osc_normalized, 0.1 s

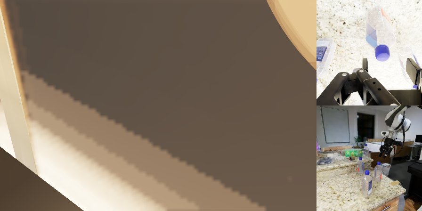R 461 -32 227, 10 39 -91, -97 24 0, 61. Camera -228 887 739, 48 -68 -55, -82 -58 0

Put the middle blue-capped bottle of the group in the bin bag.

[0.006, 0.029, -0.063, 0.000, 0.000, 0.000, -0.39]
